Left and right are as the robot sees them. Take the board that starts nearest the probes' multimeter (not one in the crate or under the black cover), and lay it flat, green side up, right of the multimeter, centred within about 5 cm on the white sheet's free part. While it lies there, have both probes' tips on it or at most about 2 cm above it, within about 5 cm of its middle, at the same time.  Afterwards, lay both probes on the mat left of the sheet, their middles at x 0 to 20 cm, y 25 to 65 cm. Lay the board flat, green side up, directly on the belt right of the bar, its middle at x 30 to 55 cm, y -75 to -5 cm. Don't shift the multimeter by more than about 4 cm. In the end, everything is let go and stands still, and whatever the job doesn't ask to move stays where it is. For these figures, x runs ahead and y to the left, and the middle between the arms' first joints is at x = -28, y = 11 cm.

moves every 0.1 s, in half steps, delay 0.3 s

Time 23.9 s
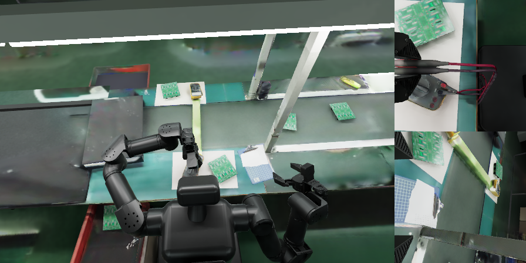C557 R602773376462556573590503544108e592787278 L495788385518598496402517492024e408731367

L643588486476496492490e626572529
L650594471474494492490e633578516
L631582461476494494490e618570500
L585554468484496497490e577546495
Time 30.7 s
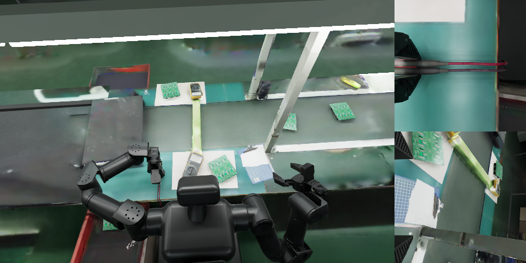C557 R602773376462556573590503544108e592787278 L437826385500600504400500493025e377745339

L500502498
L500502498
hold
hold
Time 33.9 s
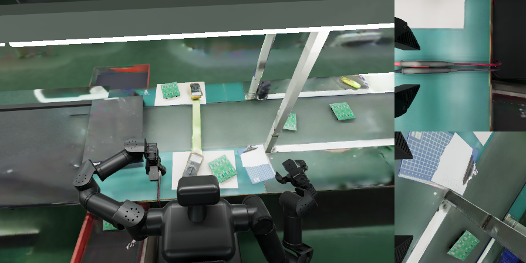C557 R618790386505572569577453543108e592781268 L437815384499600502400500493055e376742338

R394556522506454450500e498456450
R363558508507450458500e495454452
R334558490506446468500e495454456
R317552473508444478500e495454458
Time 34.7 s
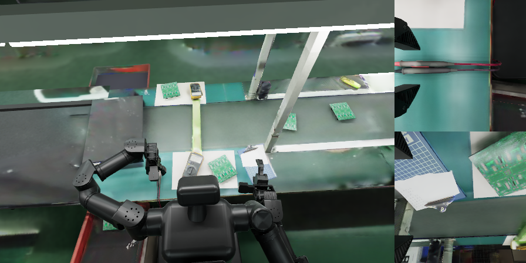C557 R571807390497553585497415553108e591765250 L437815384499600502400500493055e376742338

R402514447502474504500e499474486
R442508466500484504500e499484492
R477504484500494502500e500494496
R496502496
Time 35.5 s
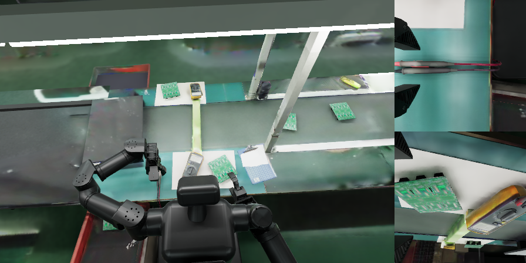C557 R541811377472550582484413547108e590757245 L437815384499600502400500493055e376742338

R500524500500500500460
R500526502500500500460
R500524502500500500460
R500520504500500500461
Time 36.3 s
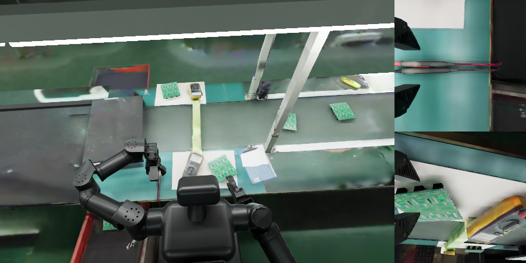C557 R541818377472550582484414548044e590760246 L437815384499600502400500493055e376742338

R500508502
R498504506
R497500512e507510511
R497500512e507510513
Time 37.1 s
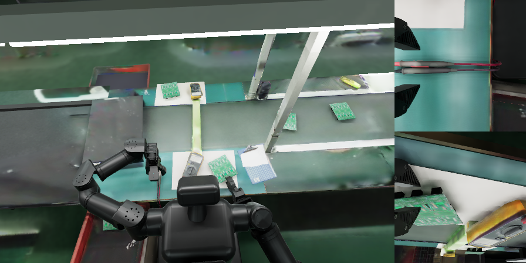C557 R540821378472550582484414548033e590763248 L437815384499600502400500493055e376742338

R497500508
R497500508
R500500506
R500502506
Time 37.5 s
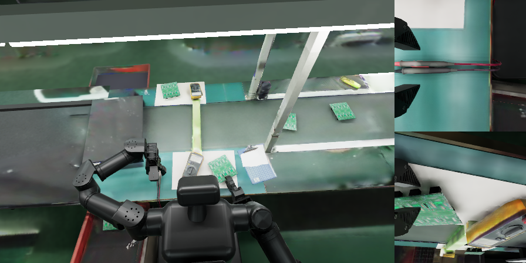C557 R540822380472550582484414548033e590764249 L437815384499600502400500493055e376742338

R500502506
R498500506
R498500506
R498500506
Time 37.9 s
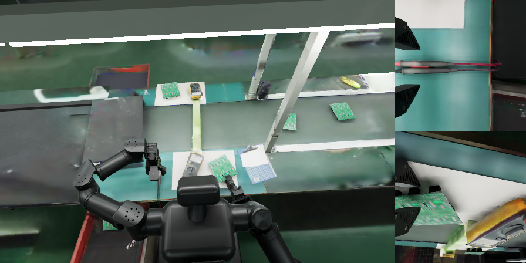C557 R540822381472550582484413548033e590766250 L437815384499600502400500493055e376742338

R500502506
R500502506
R500502506
R498500506
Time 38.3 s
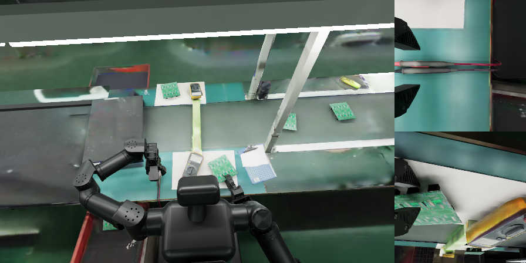C557 R539822382472550582484413547033e590767250 L437815384499600502400500493055e376742338

hold
hold
hold
hold
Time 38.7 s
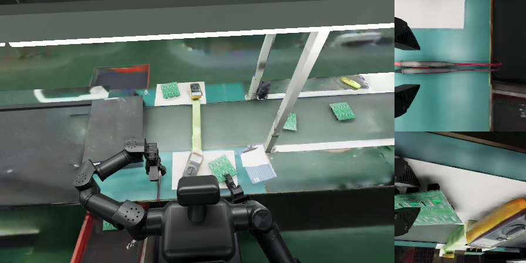C557 R539822382472550582484413547033e590768251 L437815384499600502400500493055e376742338

R502498500500500500468
R502498500500500500468
R500498500500500500478
R502502498500500500488
R502490498504500502488
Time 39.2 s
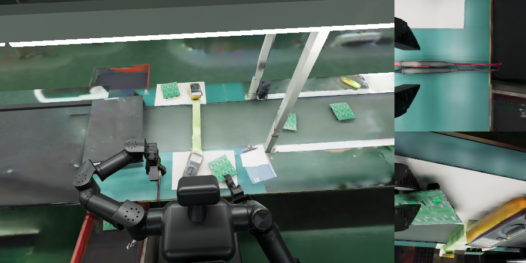C557 R539822383472550582484413547018e590768251 L437815384499600502400500493055e376742338

R502478498508500503488
R500472498510500503490
R498470498510500503490
R498470498510500503492
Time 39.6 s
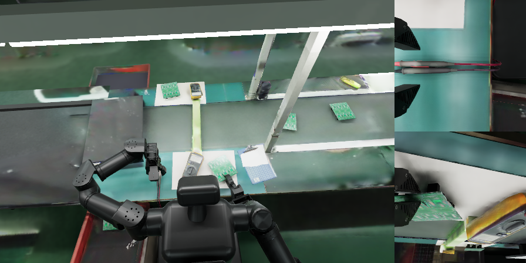C557 R539819383471547584485412544011e590767250 L437815384499600502400500493055e376742338

R498470498508500503494
R500472498508500505495
R500470500510500505500
R500470498510500503500
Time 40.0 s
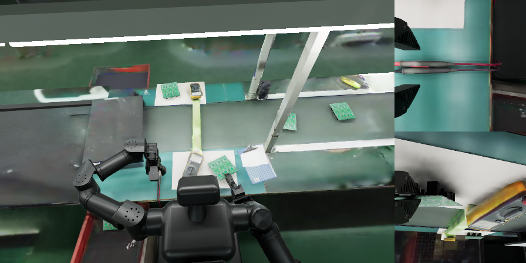C557 R539813383471541587487409538005e590764249 L437815384499600502400500493055e376742338

R498466500512498503500
R498460502514498505500
R498462502512500505499
R496476502508500503499
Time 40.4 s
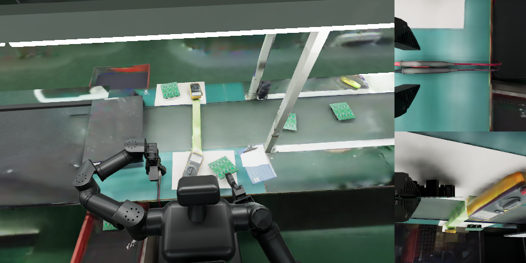C557 R539809383470536589489407534002e590762247 L437815384499600502400500493055e376742338

R498484502
R498490502
R498490502
R498490502
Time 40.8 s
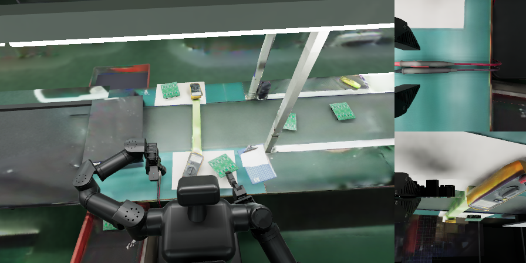C557 R539805383469530590490405529002e590761246 L437815384499600502400500493055e376742338

R498490502
R498492502
R498494502
hold
hold
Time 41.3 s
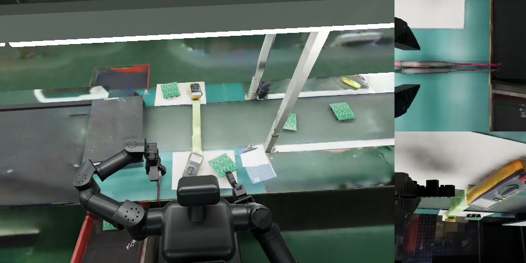C557 R539804383469529591491404528002e590761246 L437815384499600502400500493055e376742338

hold
R502502506e500506504
R506510525502502500499e495528514
R513520549504506500499e488554529
R513526573506508502499e482576549
R513526595508510503499e479590567
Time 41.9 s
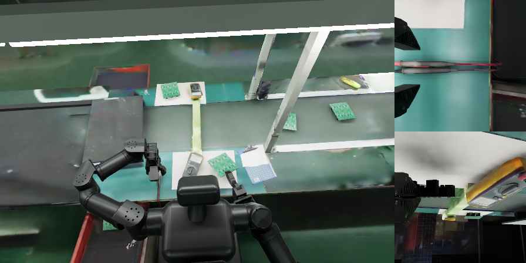C557 R539804385469528591491404527002e589764249 L437815384499600502400500493055e376742338

R510520611510510503499e476594582
R503508621510508505499e473592596
R497500624510506507499e473582602
R493490622510506505499e472568604
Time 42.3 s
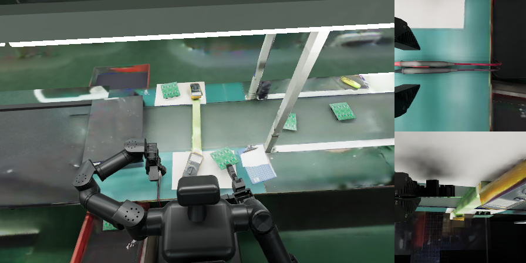C557 R542810402475524594494403523002e586779260 L437815384499600502400500493055e376742338

R490484608508504505499e475552594
R490480583508502505499e483534575
R494486552e489518547
R496496522e495508520
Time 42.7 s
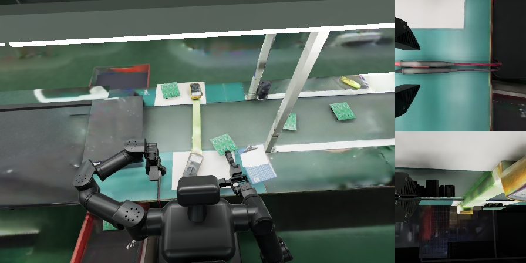C557 R541810425478518596498402518002e581792277 L437815384499600502400500493055e376742338

R498500504
R500502500
hold
hold
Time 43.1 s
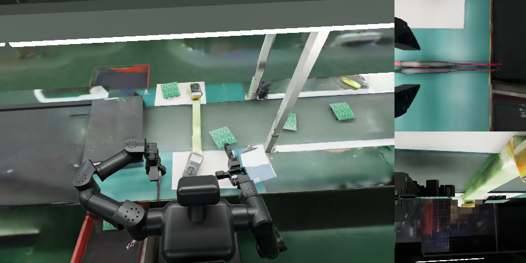C557 R541808432478515596500401516002e579796286 L437815384499600502400500493055e376742338

hold
R497510514e499504514
R493526548498498498499e496512550
R488536587e493518592
R490532618498496496499e493514620
R493522626498496496499e493506628
R502508614500498496499e494496614
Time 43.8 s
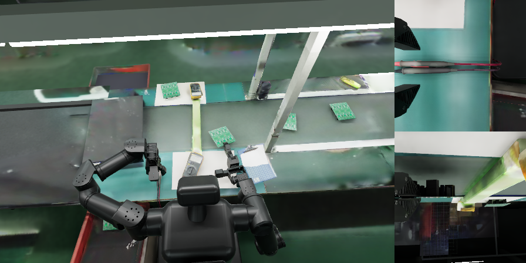C557 R539814440478517596499402517002e578797295 L437815384499600502400500493055e376742338

R503498576e497494576
R502494534e500496534
R499496508
hold
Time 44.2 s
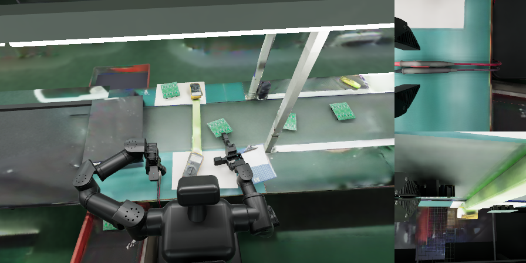C557 R539818461476519595496402519002e577798313 L437815384499600502400500493055e376742338

hold
hold
R500510500488500495531
R500518498476500492531
R500516498472500494524
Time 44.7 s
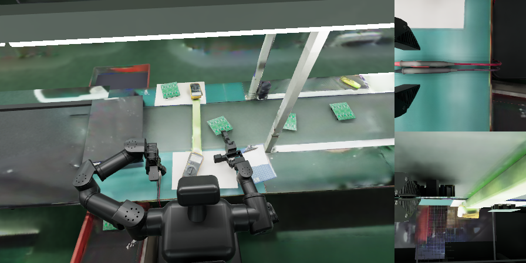C557 R539817462476519595496402519002e577798317 L437815384499600502400500493055e376742338

R502516498472500494509
R502516498473500492500
R500516500473500492500
R501506490486500497500e517492509
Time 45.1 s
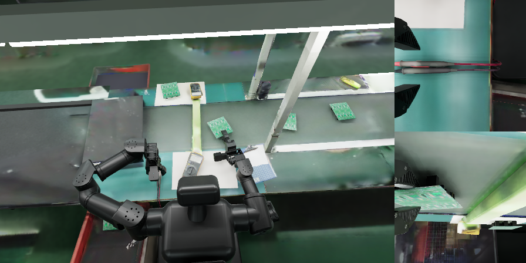C557 R539822461478539589491408538031e578797319 L437815384499600502400500493055e376742338

R506496478e523496488
R508504469
R506506470
R510504475
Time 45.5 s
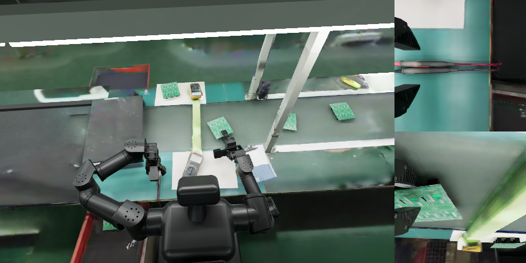C557 R539823459479549585489413547031e579796320 L437815384499600502400500493055e376742338

R508506478
R507496486
R504484494
R504474498
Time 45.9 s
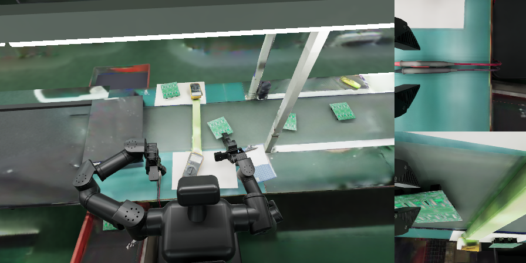C557 R540822455479549585489413547031e582796317 L437815384499600502400500493055e376742338

R502474498
R502472500
R502472500
R504482500
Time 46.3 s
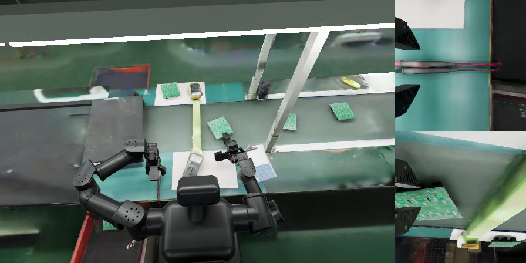C557 R540818454479549584488413548031e582796316 L437815384499600502400500493055e376742338

R504496500
R504504500
R504504500
R504504500
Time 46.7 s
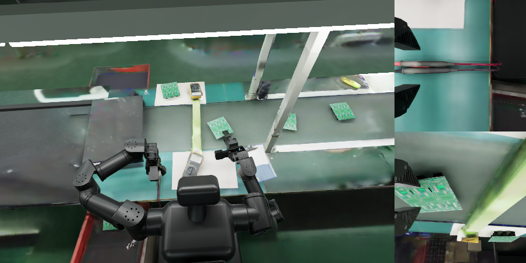C557 R540814454479549585489413548031e583796317 L437815384499600502400500493055e376742338

R502504498
hold
hold
hold
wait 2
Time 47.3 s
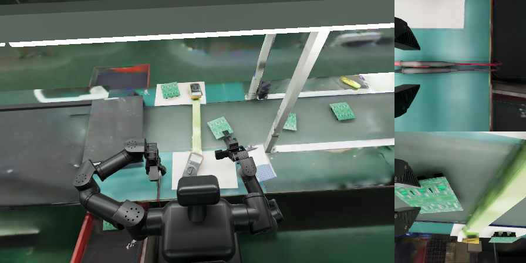C557 R541814454479549584489413548031e583796317 L437815384499600502400500493055e376742338

hold
hold
hold
hold
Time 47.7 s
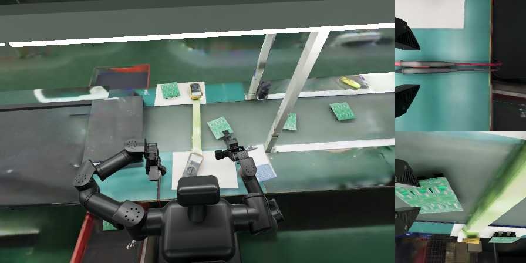C557 R541814454479549584489413548031e583796317 L437815384499600502400500493055e376742338

hold
hold
hold
hold
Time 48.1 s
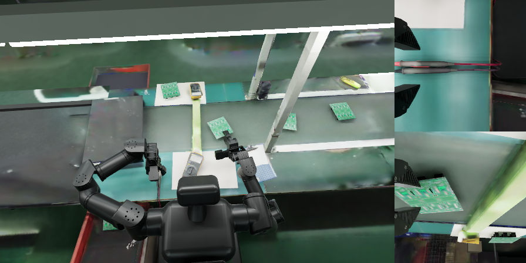C557 R541814454479549584488413548031e583796317 L437815384499600502400500493055e376742338

done
